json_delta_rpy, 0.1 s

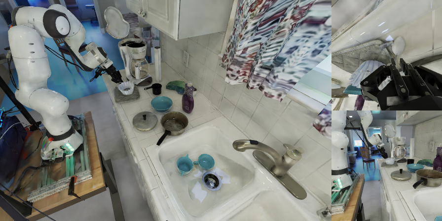R 411 370 34, 43 -23 -87, 47 88 -1, 17. Camera 276 -752 739, 31 66 -68, 91 -42 0

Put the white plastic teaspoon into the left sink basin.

{"arm": {"position": {"x": 0.7, "y": -0.2, "z": -1.9}, "rotation": {"roll": 0.1, "pitch": -0.2, "yaw": 0.0}}}
